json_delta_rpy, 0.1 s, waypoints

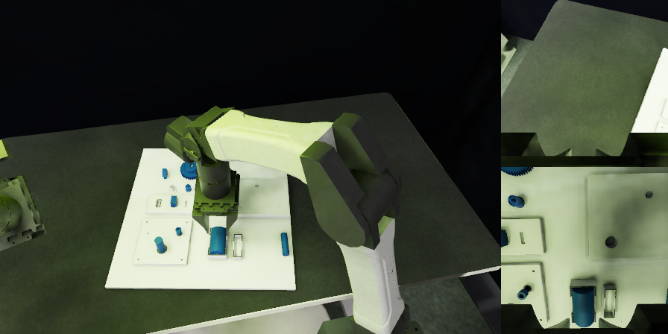R 264 -7 71, 8 -1 -100, -21 -98 0, 36. L 258 315 159, 60 19 -77, 29 -96 -1, 30. Camera -115 1 703, 64 -13 -76, -19 -98 0

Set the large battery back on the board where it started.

{"right": {"position": {"x": -1.0, "y": 1.8, "z": -15.6}, "rotation": {"roll": -0.6, "pitch": 1.1, "yaw": 0.0}, "grip": 0.49}, "left": {"position": {"x": -17.1, "y": 7.9, "z": -3.7}, "rotation": {"roll": -0.1, "pitch": 0.9, "yaw": -1.1}, "grip": 0.40}}
